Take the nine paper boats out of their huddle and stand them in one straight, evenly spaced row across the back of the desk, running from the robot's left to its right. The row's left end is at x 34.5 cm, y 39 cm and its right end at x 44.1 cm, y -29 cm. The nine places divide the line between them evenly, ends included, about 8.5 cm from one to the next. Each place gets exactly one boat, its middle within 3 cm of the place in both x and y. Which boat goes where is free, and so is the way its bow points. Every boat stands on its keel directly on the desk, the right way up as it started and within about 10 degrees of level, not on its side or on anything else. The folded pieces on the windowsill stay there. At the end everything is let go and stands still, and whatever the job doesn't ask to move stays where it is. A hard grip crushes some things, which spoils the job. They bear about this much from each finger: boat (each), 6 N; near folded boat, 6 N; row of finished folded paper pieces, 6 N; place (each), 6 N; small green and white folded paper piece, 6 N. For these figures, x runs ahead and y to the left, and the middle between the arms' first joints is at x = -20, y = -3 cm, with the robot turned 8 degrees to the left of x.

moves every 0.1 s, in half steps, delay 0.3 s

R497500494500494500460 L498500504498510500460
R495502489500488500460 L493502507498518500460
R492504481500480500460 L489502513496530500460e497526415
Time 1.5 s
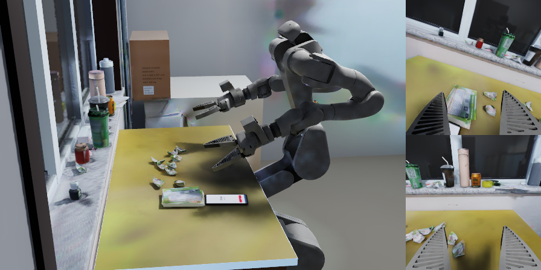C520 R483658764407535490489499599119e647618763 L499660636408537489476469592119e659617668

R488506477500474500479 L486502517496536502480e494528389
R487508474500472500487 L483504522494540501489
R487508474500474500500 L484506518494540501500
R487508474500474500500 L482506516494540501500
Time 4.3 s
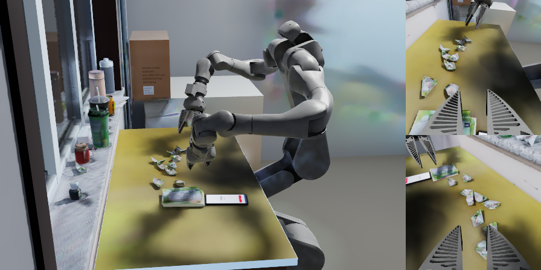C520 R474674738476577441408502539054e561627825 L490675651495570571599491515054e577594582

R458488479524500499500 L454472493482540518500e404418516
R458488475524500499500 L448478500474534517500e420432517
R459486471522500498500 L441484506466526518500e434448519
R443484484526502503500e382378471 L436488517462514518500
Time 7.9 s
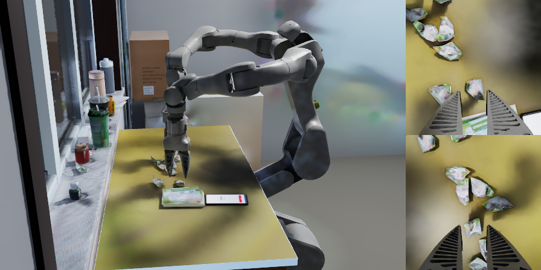C520 R462691723497600495407499536054e498583789 L470691660500600506598501482054e525568605

R495508493 L502514502
R500512500 L506516501
R500514502e497484492 L506518501
R502516502e497480492 L506518501
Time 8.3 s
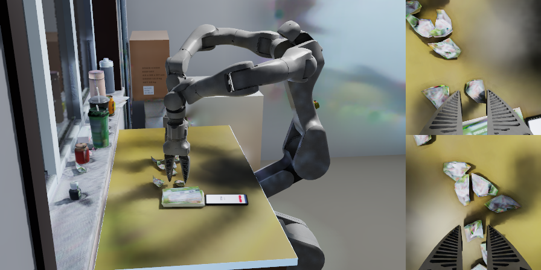C520 R463696723498600495407499536054e498581788 L469695660500600505598501482054e524569606

R495500491 L506512501e493494509
R497500494 L506510501e493492509
R500506500 L498504502
R500506502 L502506500
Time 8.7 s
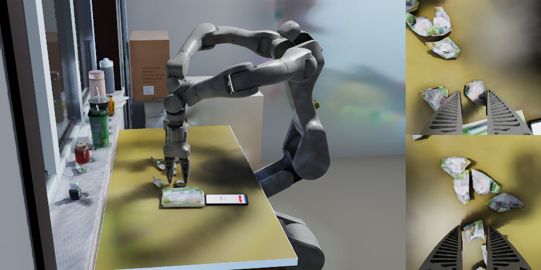C520 R463699723498600496407500536054e498579787 L470698660500600505598501482054e523570607

R500506502e499486494 L506508501
R500506502e497484492 L506508501
R496500496 L506508501
R498502496 L506508501
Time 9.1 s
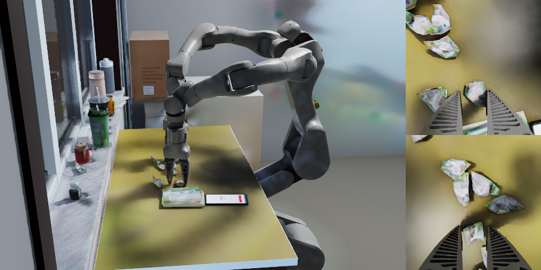C520 R463699723498600496407500536054e498579787 L469699660500600505598501482054e523569608

R498504498 L506508501
R498504498 L506508501
R498504496 L506506501
R498502496 L506506501
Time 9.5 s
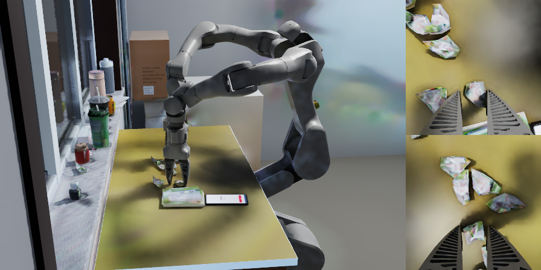C520 R463700723498600496407500536054e497577786 L469699660500600505598501482054e523569608

R498502496 L506506501
R498502498 L506506501
R498502498 L506506501
R498504496 L506506501
R498504496 L506506501
R498502498 L506506501
R498502496 L506506501
R498502496 L506506501
R498502498 L506506501
R498504498 L506506501
R498500496 L506500501
R498498496 L506496501
R498498498500500500484 L506498499500500498483
R498498498500500500484 L506500499500500498483
R498500498500500500492 L506500501500500498493
L504500500
L504500498
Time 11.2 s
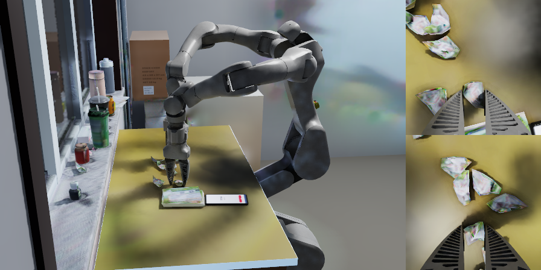C520 R463700723498600496407500536042e497577786 L469699660500600505598501482041e523569608

hold
R500480500 L502480500
R500462500 L502462500
R500438500 L498438500
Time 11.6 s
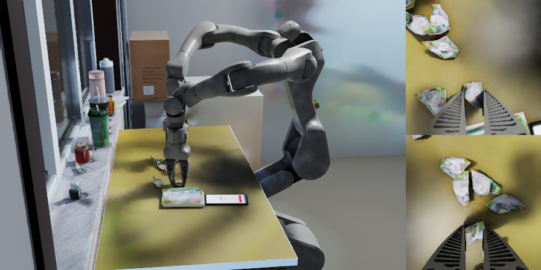C520 R463700723498600496407500536038e497576786 L470699660500600505598501482038e523568608

R502424500 L496422500
R500448502 L494448499
R500480504e504478502 L494480499
R504496502e502488500 L498496500
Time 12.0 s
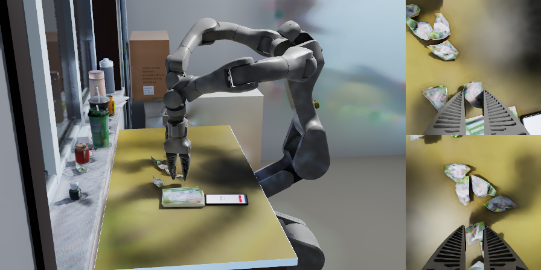C520 R463692723498600496407500536038e498573786 L471691660502600505598499481038e524565607

R502498498
R504500498
R504500498
hold
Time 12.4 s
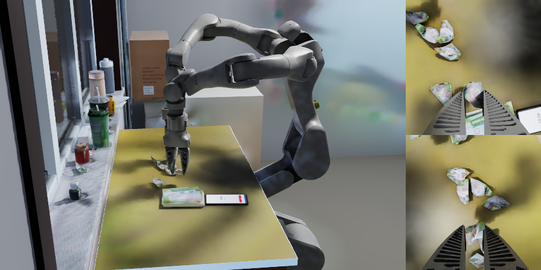C520 R462687723498600496407499536038e498568787 L470687660501600505598500482038e525562606

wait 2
R493490511500496500500 L493492489500496500500
R483482524500494500500 L488484479500494500500
R467486547500492502500 L476486459500492502500
R457494558500490502500 L469494448500492502500
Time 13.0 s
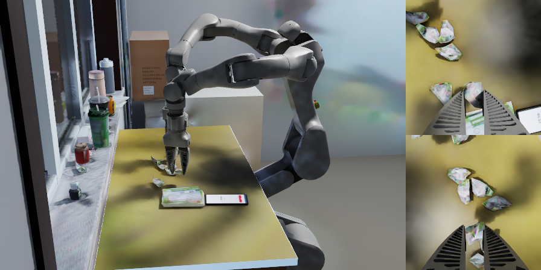C520 R463687723499600496406500535038e498568787 L470686660501600505598500482038e526562606

R472498539 L478500461e502484502
R470496537500496500500 L478502461498496500500e499484506
R458498552500494500500e510490519 L464492458500496502500
R458498552500494502500 L469498454500494502500
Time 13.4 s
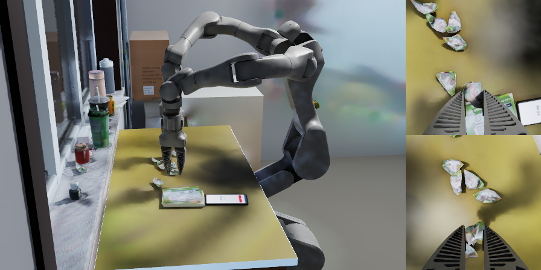C520 R458685731499600496404500529038e500566791 L467684653501600506599500487038e527561604

R456494550500494502500 L473502449
R453496557500494502500 L472504443500496500500
R451496559500494502500 L470504442500494500500e495494508
R453498557500494502500 L470504442498494500500e493492511
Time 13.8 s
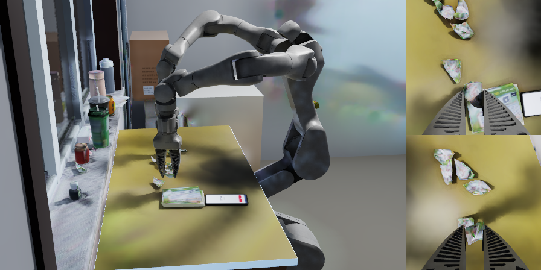C520 R451685740499600496403501525038e502565795 L461684645500600506600501491038e528559605

R453498559500494502500 L460494445500496502500
R455498559500494502500 L466498446500496500500
R453498559500494502500e506520517 L472504445498494500500
R453498561500492500500e504526515 L472504447498494500500
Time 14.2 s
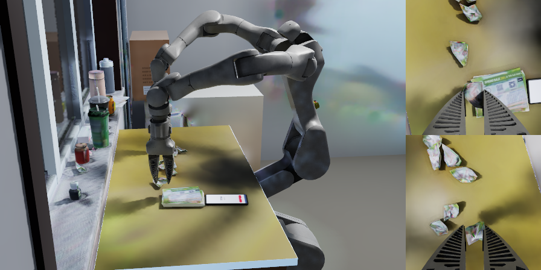C520 R443685752499600496402500519038e504565798 L456684634500600506600500495038e527559605

R461504558500494500500 L473504451
R461506558500494500500 L471504451500496500500e484502520
R463506560500492500500 L473504451500494500500e481502524
R470506549 L472496463
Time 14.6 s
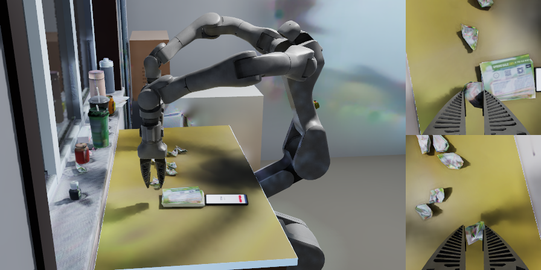C520 R434684763499600496401499514038e505568801 L450684623500600506600500500038e526561607

R478510540500496500500 L479504472498496502500
R480512536502494500500 L487512474
R482514532502494500500 L490514479500496500500
R487512525 L492512485
